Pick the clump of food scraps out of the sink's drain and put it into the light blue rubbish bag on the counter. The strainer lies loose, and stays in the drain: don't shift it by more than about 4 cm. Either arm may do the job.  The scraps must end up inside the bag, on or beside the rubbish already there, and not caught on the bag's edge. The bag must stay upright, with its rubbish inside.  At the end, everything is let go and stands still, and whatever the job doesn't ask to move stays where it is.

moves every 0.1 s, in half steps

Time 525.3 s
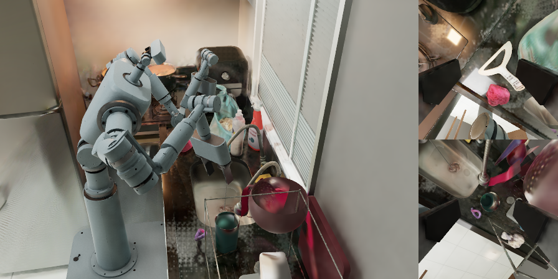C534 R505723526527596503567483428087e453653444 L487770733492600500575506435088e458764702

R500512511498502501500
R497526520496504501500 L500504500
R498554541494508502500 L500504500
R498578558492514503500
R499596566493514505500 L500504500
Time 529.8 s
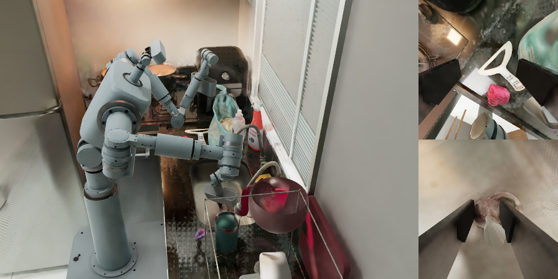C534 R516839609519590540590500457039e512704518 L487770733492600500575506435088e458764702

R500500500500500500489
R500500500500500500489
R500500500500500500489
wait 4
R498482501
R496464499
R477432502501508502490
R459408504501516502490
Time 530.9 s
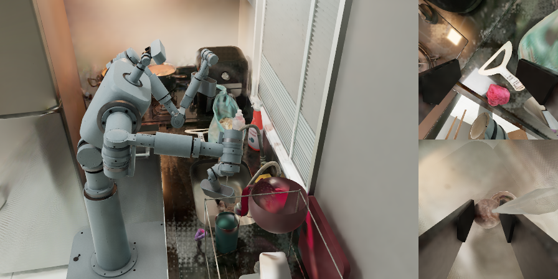C534 R512830608520590538588501453039e512700517 L487770733492600500575506435088e458764702

R438404518507520502490
R424412525510524503490
R422428549515524499490
R427440573519522493490e496568536
R446448596526518489490e493584556
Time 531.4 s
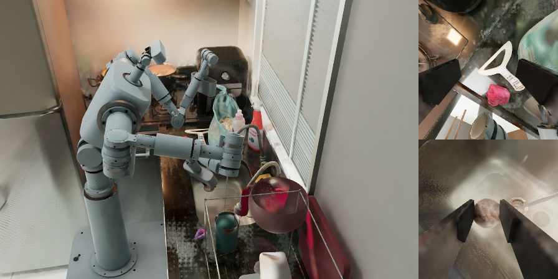C534 R496810620532584544576505435039e512705519 L487770733492600500575506435088e458764702

R462452612531516485490
R488442613529516485490
R498430611528516488490
R517414600526520490490
R522406590526522495490
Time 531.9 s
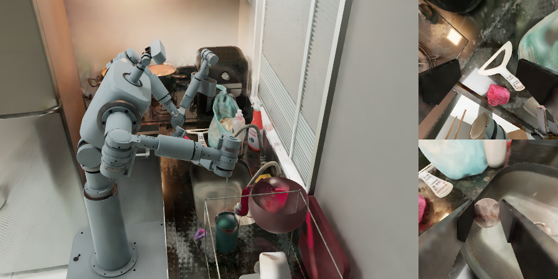C534 R496792647550567556564515425039e508718536 L487770733492600500575506435088e458764702

R532400582523522500490
R536398581522522503490
R541398579520522503490
R540400581521522505490
R543410584520520508490
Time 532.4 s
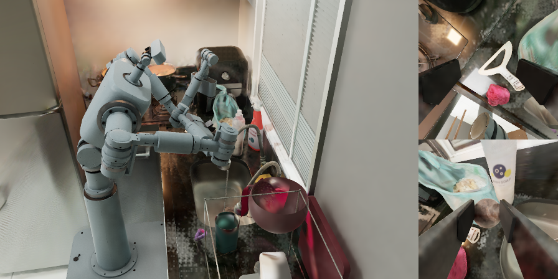C534 R507766668560557556547532418039e506716550 L487770733492600500575506435088e458764702

R544422586518518508490
R542454576514514510490
R535482568510510511490e479518542
R525498544505508509490e483522530
R514506527502506506490
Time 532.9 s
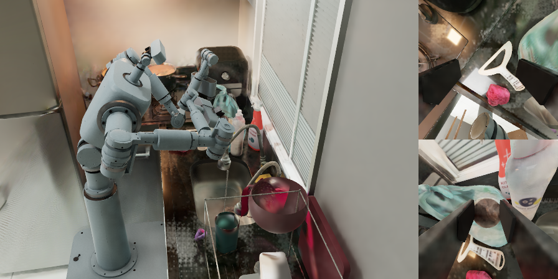C534 R516757685562556555535543417039e502717561 L487770733492600500575506435088e458764702

R505504513
hold
hold
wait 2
R501492508503498501490
R502486516505498502490
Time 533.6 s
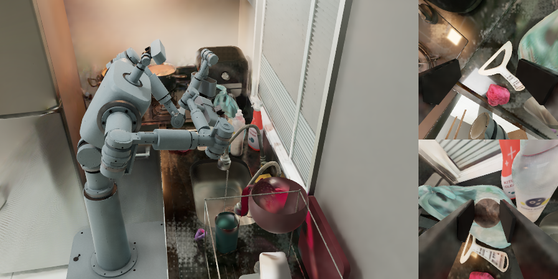C534 R516757687561556556535545417039e501717563 L487770733492600500575506435088e458764702

R513506531503500503490
R525530544500504506490
R525544544498506507490
R523546541498506505490
R520542531497506503490
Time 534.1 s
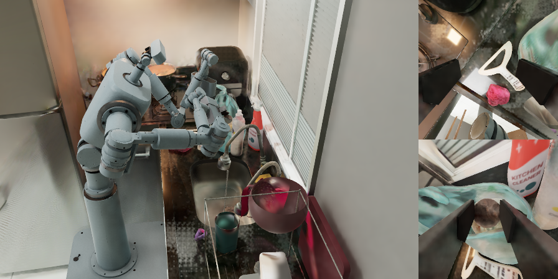C534 R523765697561559553529546416039e496720570 L487770733492600500575506435088e458764702

R514534522497506503490
R510522516e481520518
R505514509e486520509
R501508504
hold
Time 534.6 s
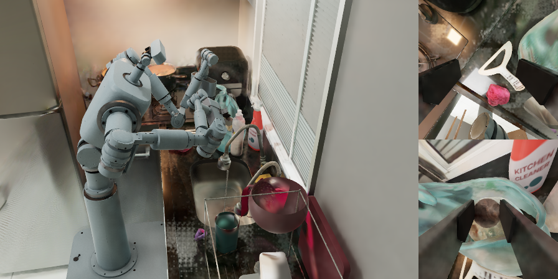C534 R525770700561560551527545415039e493723573 L487770733492600500575506435088e458764702

hold
hold
R500500500498500501516
R500500500498500501516
R500500500500500500507
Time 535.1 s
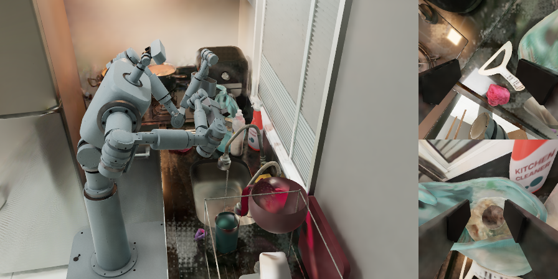C534 R525770700561561551527545415054e493723573 L487770733492600500575506435088e458764702

hold
hold
hold
R496490495
R492482490501498497500
R481464477503494497500
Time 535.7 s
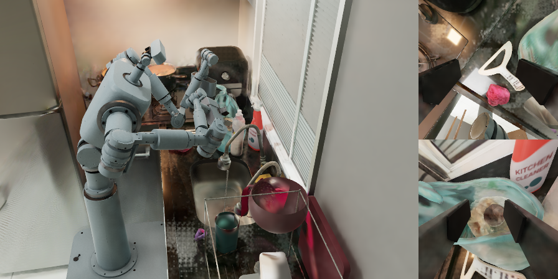C534 R522767699560560553529545416054e494722572 L487770733492600500575506435088e458764702

R474450463505494496500
R471442455504494494516
R467440450502494495516
R467446450501496496500
R470456453499498496500
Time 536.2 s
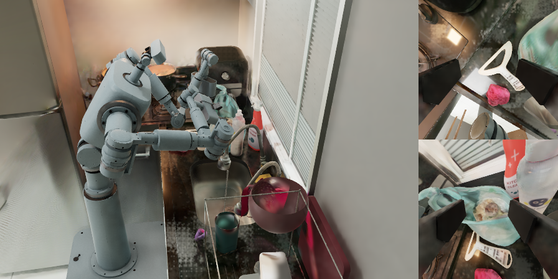C534 R514753687560556556534545418070e501718563 L487770733492600500575506435088e458764702

R480474467497500497500
R488486479
R494494489
hold
hold
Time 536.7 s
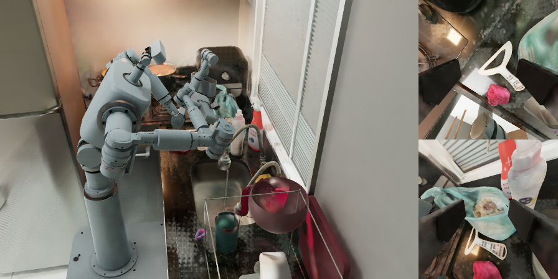C534 R512750683561556556535544417070e502716561 L487770733492600500575506435088e458764702

hold
hold
hold
hold
hold
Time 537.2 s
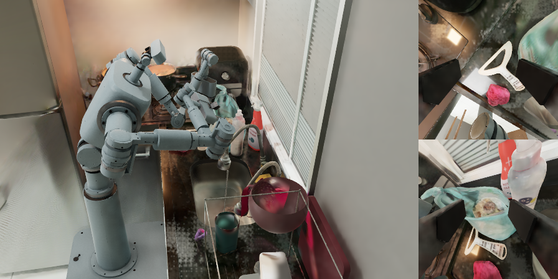C534 R512750683561556556535544417070e502716561 L487770733492600500575506435088e458764702

hold
hold
hold
hold
hold
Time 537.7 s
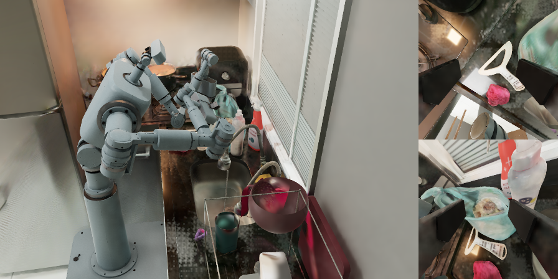C534 R512750683561556556535544417070e502716561 L487770733492600500575506435088e458764702

done
